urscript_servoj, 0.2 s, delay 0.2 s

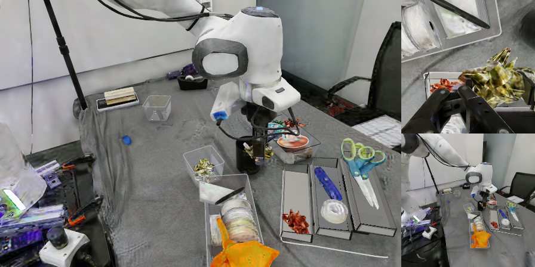R joints -9 32 -19 -102 15 136 4, 608 -291 164, 6 -2 -100, 65 76 3, 52. Camera 251 -734 618, 33 75 -57, 90 -44 -7
servoj([-0.1554, 0.5563, -0.3276, -1.7839, 0.2543, 2.3674, 0.0688])
rq_move(95)

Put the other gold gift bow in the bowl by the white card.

servoj([0.0715, 0.3225, -0.3554, -2.2764, 0.2037, 2.5741, 0.3746])
rq_move(94)
